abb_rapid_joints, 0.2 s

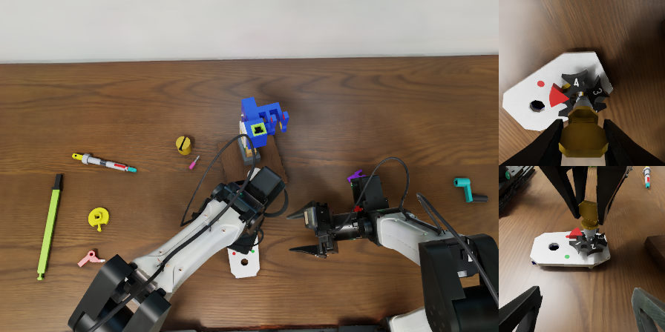R joints 8 97 34 -12 -67 -74, 231 -64 80, -2 93 -38, 100 2 1, 69. L joints -42 98 65 -55 0 -107, 234 47 82, 5 -3 -100, 91 -41 5, 29. Camera 50 42 932, 38 -1 -93, -3 -100 0
T_ROB_R: MoveAbsJ [7.7,96.8,33.8,-11.7,-67.2,-74.2], vmax, fine, tool0;
T_ROB_R: g_MoveTo 69.2;
T_ROB_L: MoveAbsJ [-42.1,97.7,65.3,-54.8,-0.4,-107.4], vmax, fine, tool0;
T_ROB_L: g_MoveTo 29.4;

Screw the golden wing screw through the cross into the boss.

T_ROB_R: g_MoveTo 70.5;
T_ROB_L: MoveAbsJ [-41.9,98.7,64.3,-54.9,-0.4,-107.2], vmax, fine, tool0;
T_ROB_L: g_MoveTo 0.0;
